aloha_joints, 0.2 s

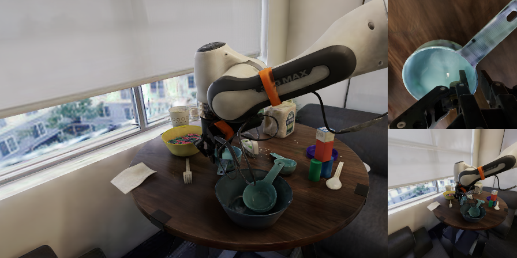R joints 19 33 -7 -78 -8 117 34, 733 134 49, 15 -15 -98, 30 95 -10, 23. Camera 292 604 423, 69 -61 -39, -69 -72 -9
[0.325, 0.576, -0.119, -1.367, -0.143, 2.041, 0.601, 0.26]

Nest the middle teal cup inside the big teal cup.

[0.325, 0.567, -0.118, -1.330, -0.140, 1.998, 0.594, 0.25]
